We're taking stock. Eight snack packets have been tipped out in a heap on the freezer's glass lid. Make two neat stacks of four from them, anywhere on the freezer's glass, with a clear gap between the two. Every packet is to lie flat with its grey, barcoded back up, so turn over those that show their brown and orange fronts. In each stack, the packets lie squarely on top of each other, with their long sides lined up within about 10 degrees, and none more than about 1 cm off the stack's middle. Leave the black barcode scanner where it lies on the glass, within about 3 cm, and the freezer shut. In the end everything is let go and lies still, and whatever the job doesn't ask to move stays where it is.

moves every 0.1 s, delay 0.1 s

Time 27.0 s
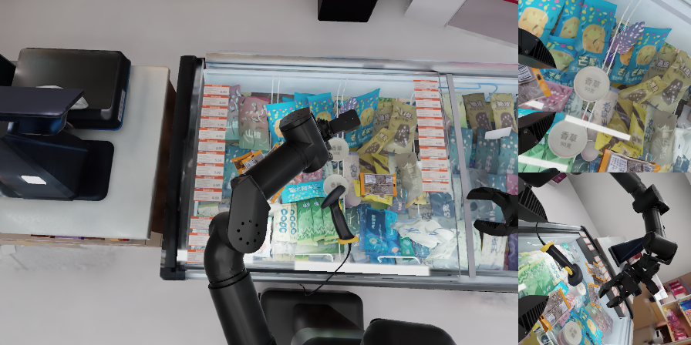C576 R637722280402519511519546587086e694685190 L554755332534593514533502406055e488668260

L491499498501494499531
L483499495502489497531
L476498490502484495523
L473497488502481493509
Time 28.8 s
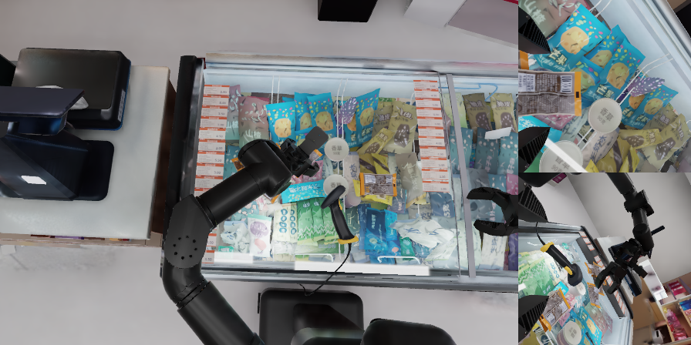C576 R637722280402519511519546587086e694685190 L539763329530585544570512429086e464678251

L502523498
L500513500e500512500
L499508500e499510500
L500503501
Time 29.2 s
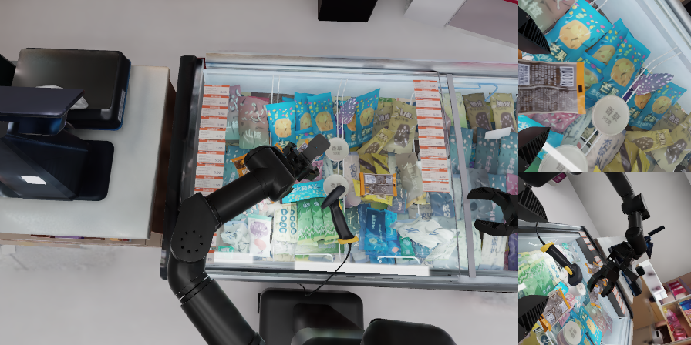C576 R637722280402519511519546587086e694685190 L540769328530585544569513428086e465682252

L498501501
hold
hold
hold
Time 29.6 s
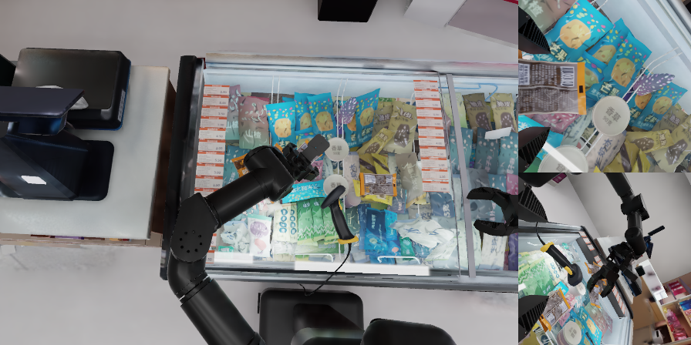C576 R637722280402519511519546587086e694685190 L540769328530585544569513429086e465683252

hold
L500500501501500500471
L500500501500500500471
L501500500500500500476
L501500500500500500490
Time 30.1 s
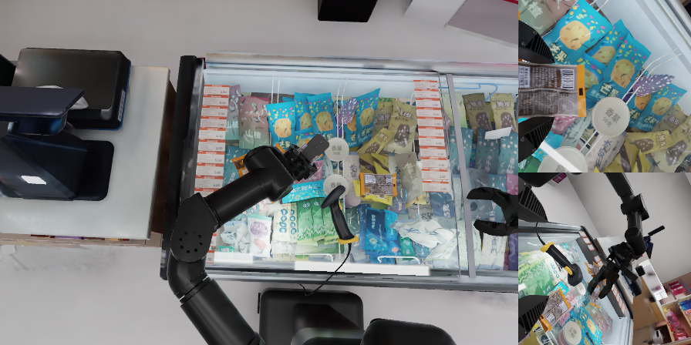C576 R637722280402519511519546587086e694685190 L539769328529585544569513429066e465683252

L500500500500500500491
L500500500500500500492
L502485500500501500492
L503470501500502500490
L513465506500511499490
L521472509499518498490
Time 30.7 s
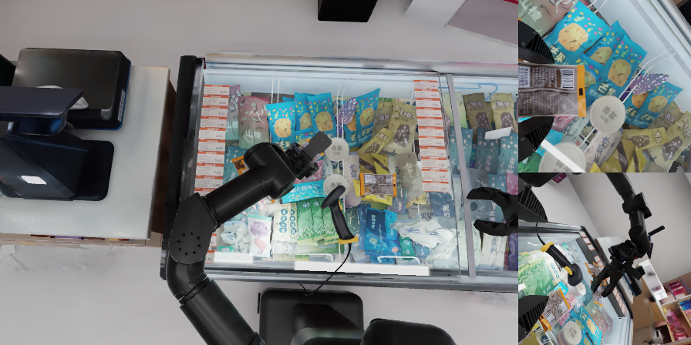C576 R637722280402519511519546587086e694685190 L541763328532585542565512425066e466680252

L527487512498524499490
L530499513497529499490
L531505512497530500490e535511516
L529508514497529500490e540519516
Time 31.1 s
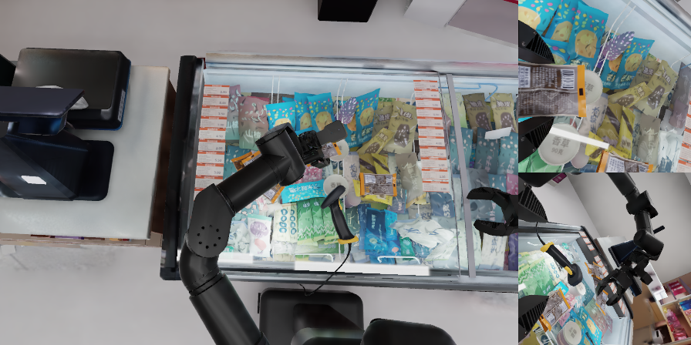C576 R637722280402519511519546587086e694685190 L555758332547586519525507404066e478678258

L527514511496523498490
L519520510498518499490
L507524507499510500490
L501525504
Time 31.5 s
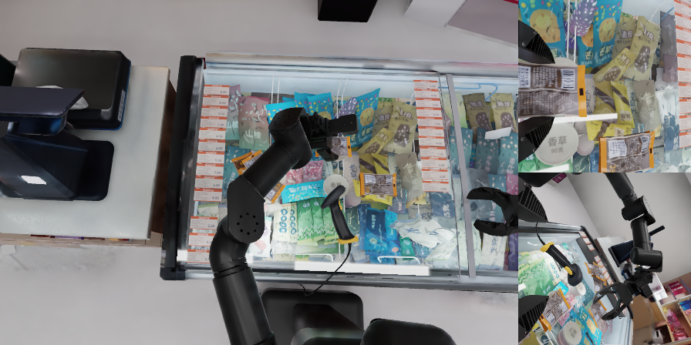C576 R637722280402519511519546587086e694685190 L565764335552585501497503400066e491686262

L498517502
L500510500
L500504500
hold
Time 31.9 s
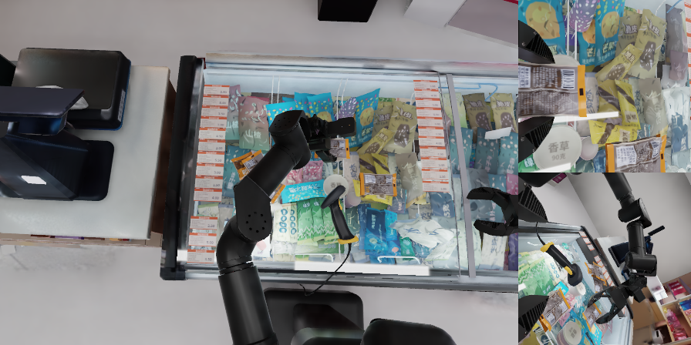C576 R637722280402519511519546587086e694685190 L565769336552585501497503400066e494689262

hold
hold
L500500501500501500521
L500500500500501500521
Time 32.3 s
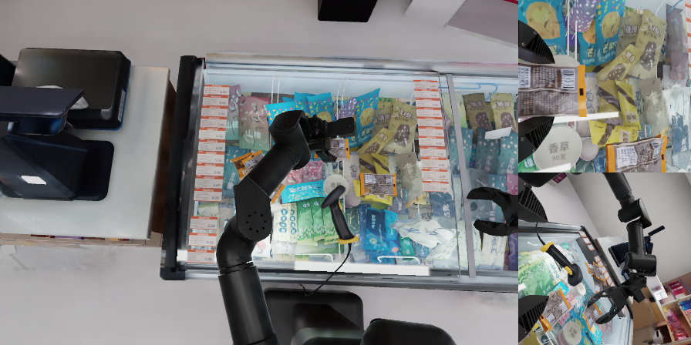C576 R637722280402519511519546587086e694685190 L565769336552585501497503400068e494690262

L499500500500500500516
L500500500500500500507
hold
hold
